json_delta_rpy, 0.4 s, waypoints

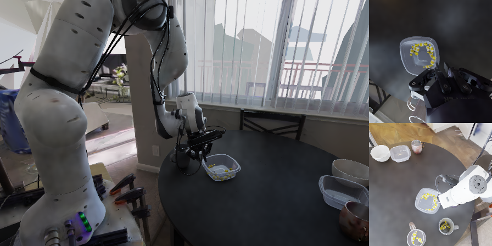R 537 73 94, 26 -8 -96, -92 29 -27, 24. Camera 21 -518 611, 53 76 -38, 82 -57 1

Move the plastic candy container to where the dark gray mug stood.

{"arm": {"position": {"x": 4.9, "y": -1.0, "z": 1.9}, "rotation": {"roll": -0.4, "pitch": -0.3, "yaw": 1.2}}}
